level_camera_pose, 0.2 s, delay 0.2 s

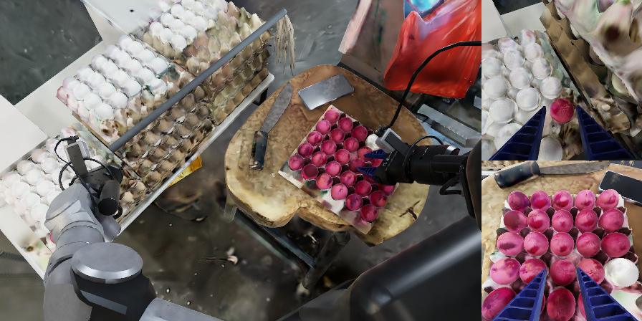R 329 798 348, -55 74 40, 59 0 81, 44. L -369 796 328, -29 68 67, 92 0 40, 45. Camera 984, 0 91 40, 100 0 0
R582700337445574540559500581044 L408699332471568567592500540045

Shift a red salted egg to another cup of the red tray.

R583706337445574540559500581044 L408699332471568567592500540046
